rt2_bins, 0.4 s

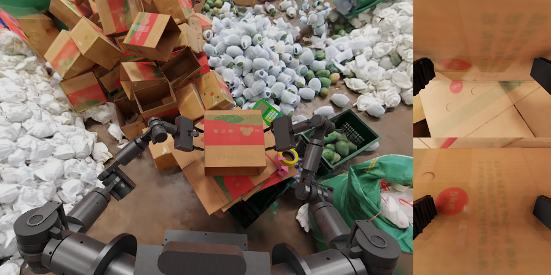R 605 -281 900, 5 63 -78, -99 -7 -12, 96. L 587 48 898, 13 -70 -71, -99 -7 -12, 96. Camera -32 -8 2031, 49 2 -87, 6 -100 1

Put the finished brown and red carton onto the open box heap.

0 129 127 121 128 137 126 0 131 127 121 127 136 126 0
